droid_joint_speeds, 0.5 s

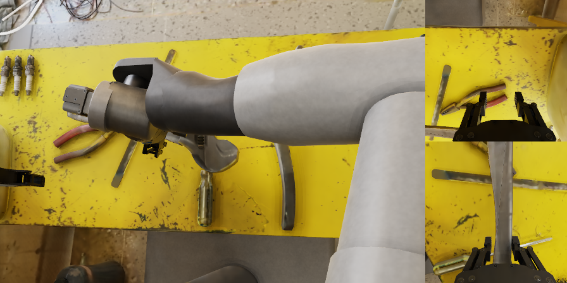R joints 67 11 -106 -91 85 59 -23, 309 60 92, 11 17 -98, 97 -24 6, 30. L joints -85 80 128 -124 50 -30 -51, 217 303 116, 1 -1 -100, 0 100 -1, 42. Camera 156 -206 843, 18 23 -96, 4 -97 -22

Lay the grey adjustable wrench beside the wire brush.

[0.61, 0.03, -0.67, -0.10, -0.67, -0.49, 1.06, 1.00, 0.00, 0.00, 0.00, 0.00, 0.00, 0.00, 0.00, 0.41]
